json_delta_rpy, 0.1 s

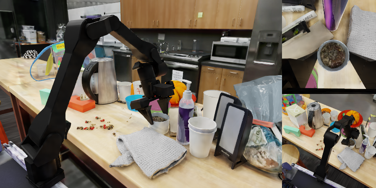R 371 -111 54, -7 -39 -92, -99 16 1, 78. Camera -166 -405 357, 78 54 -33, 57 -82 0

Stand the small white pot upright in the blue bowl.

{"arm": {"position": {"x": -0.1, "y": 0.2, "z": 5.8}, "grip": 0.88}}
